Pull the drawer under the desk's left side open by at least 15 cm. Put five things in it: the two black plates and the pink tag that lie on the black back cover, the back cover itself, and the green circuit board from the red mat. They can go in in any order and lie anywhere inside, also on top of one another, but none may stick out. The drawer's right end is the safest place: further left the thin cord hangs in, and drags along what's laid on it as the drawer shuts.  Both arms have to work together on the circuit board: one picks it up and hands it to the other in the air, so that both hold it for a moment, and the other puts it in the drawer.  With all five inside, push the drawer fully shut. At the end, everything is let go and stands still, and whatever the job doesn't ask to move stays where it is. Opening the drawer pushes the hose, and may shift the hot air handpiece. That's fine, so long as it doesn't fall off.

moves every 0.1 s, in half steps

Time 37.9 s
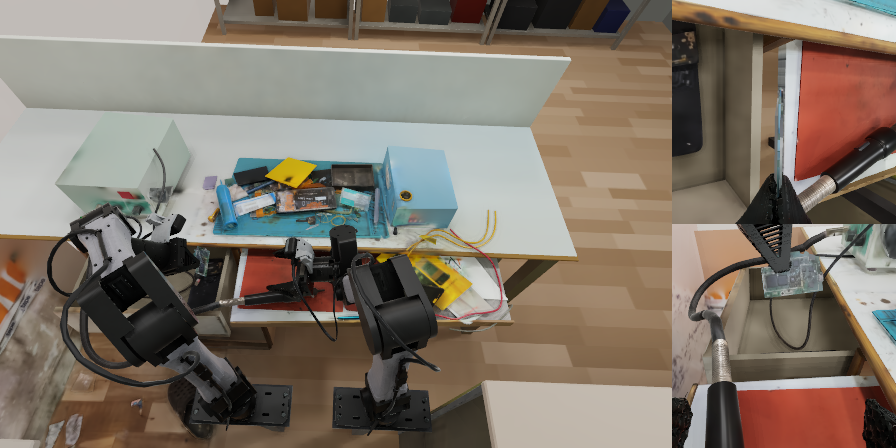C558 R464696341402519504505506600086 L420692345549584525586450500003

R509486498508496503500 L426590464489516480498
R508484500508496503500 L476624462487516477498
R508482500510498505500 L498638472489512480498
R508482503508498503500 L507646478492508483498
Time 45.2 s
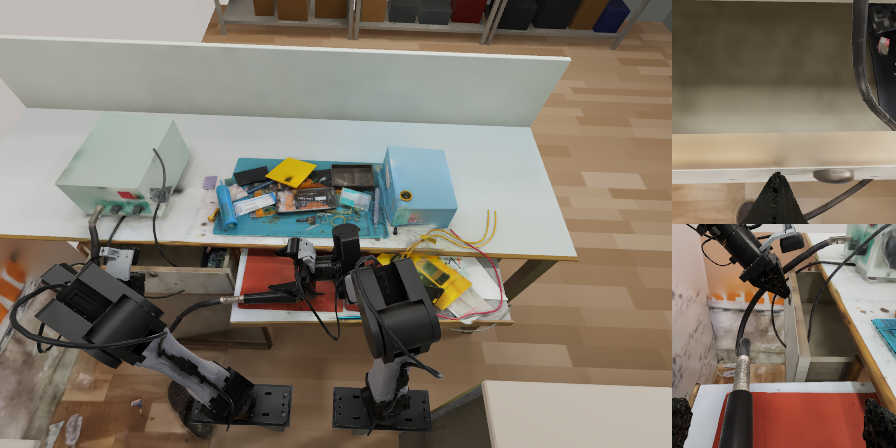C558 R465694341402518503504502600086 L380716350505576565600498495000

L494494603504496504500
L491494579504496504500
L490494566503496506500
L489494562503496506500
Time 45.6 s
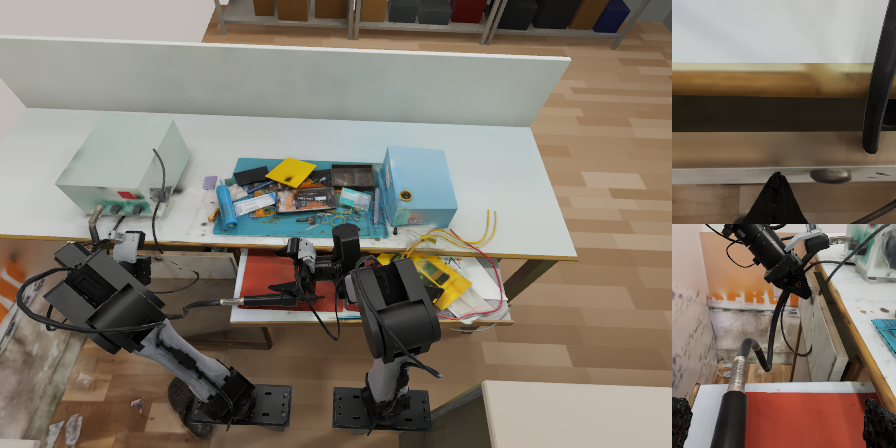C558 R465694341402518503504502600086 L381716360506576565600496496000

L489492562502498509500
L489492551502498509500
L488492541502498511500
L487492531502498511500
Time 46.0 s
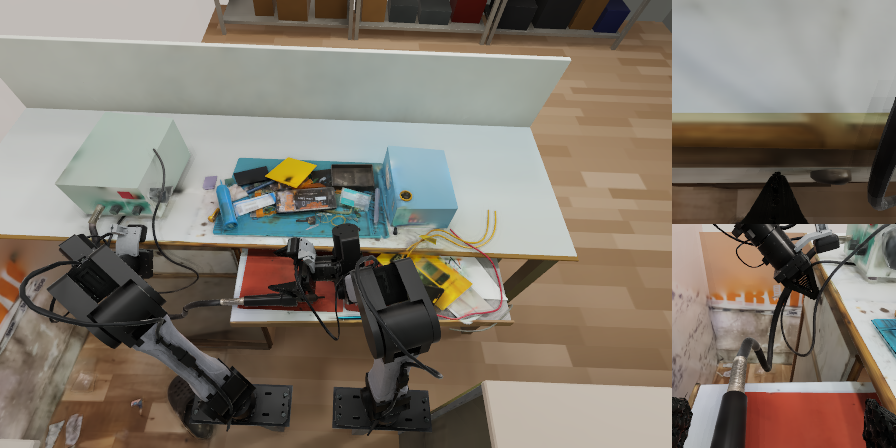C558 R465694341402518503504502600086 L381716364506576565600495496000

L488492528502500511500
L488492528502500511500
L488492528502500511500
L488492525504500510500
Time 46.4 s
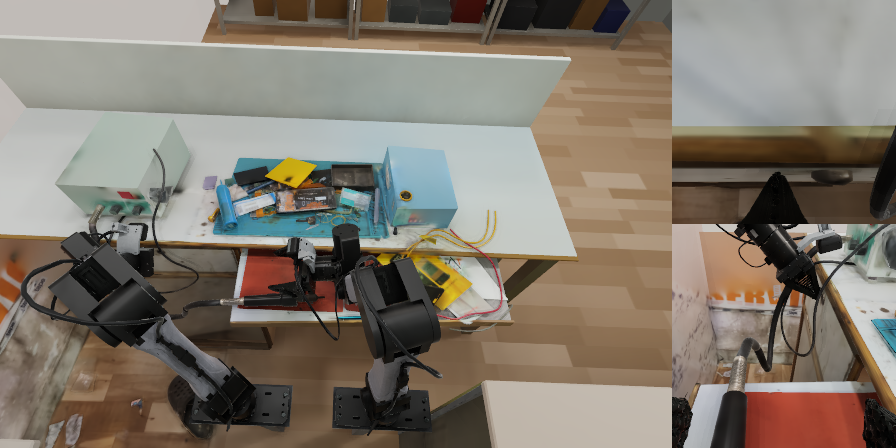C558 R465694341402518503504502600086 L381716365505576564600496497000

L488492519505500509500
L489492515505500506500
L489484491505500506514
L489478467505502506506
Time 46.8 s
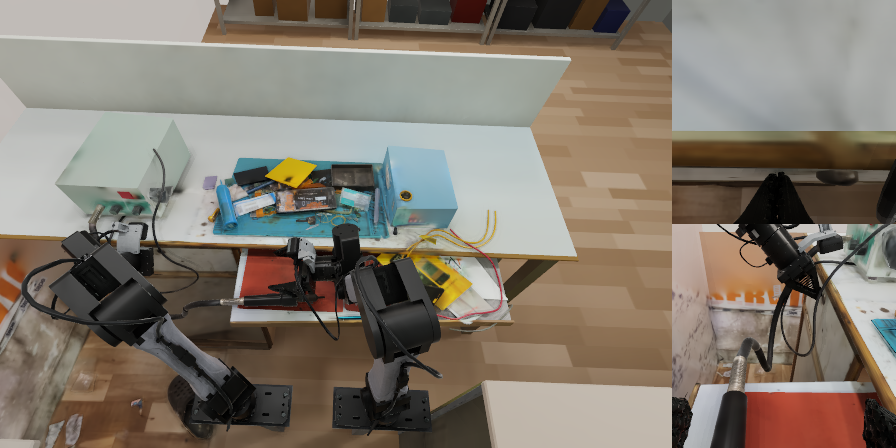C558 R465694341402518503504502600086 L380716365504577564600497497006

L487462439505502506531
L494448413504502504527
L494442405504502502536
L505442414501504499521
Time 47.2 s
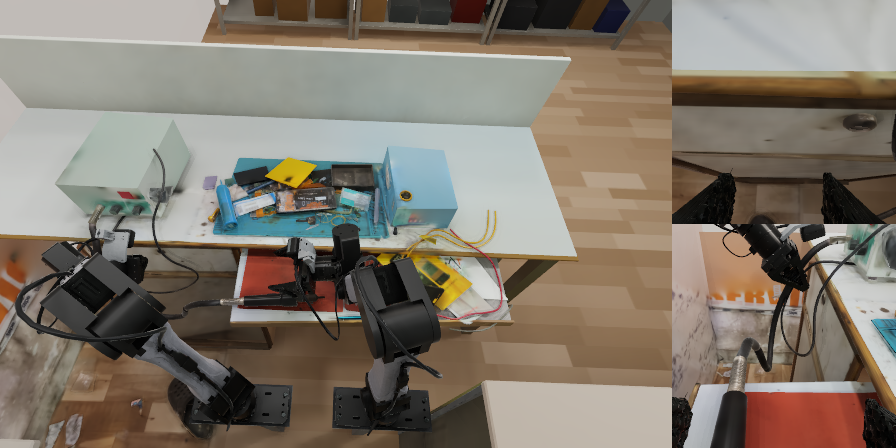C558 R465694341402518503504502600086 L375710357498574567600503499049

L522466439500506494510
L534486457496508490500
L535494467496506490500
L532494470496504490500
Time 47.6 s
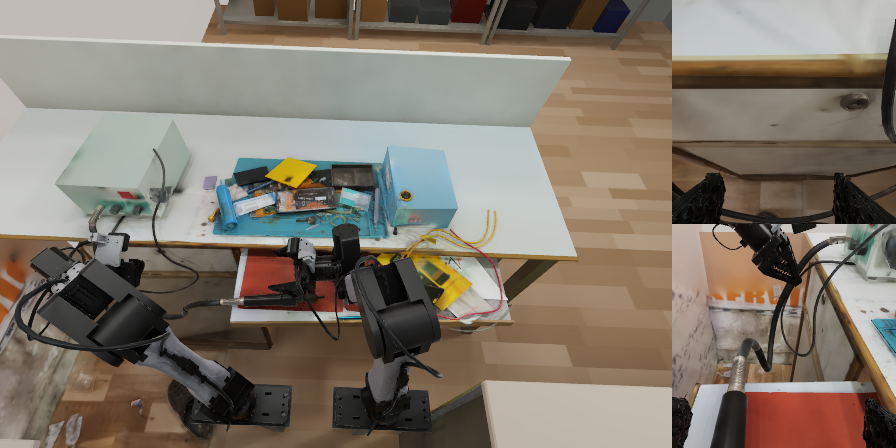C558 R465694341402518503504502600086 L375708354499574567600503497055

L528492471498504491500
L528492471498502491500
L524492475499502493500
L515494484
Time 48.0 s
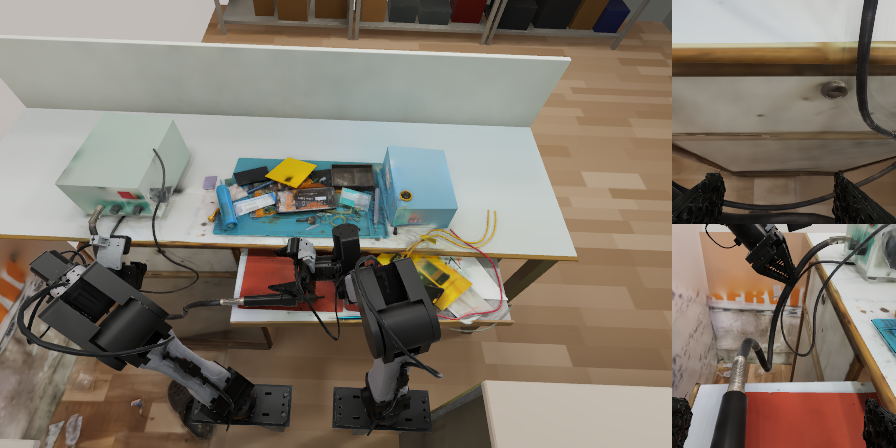C558 R465694341402518503504502600086 L377707351502575566600501496055

L509498492
L504502496
hold
hold
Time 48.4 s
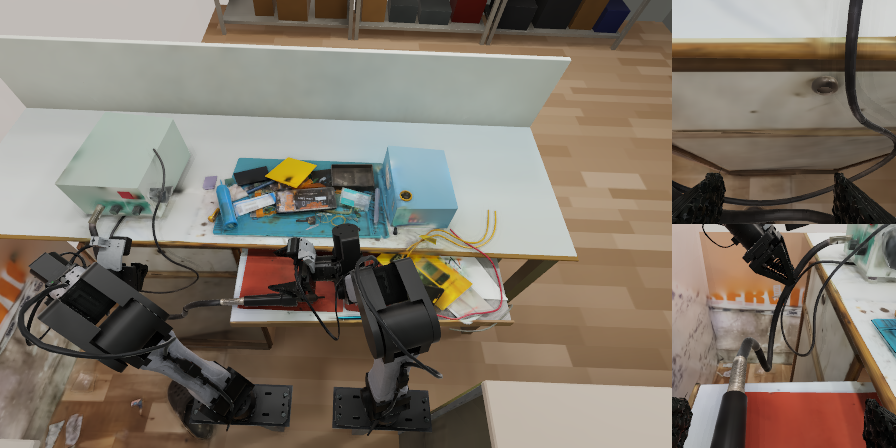C558 R465694341402518503504502600086 L378707350503575566600499496055

hold
hold
hold
hold
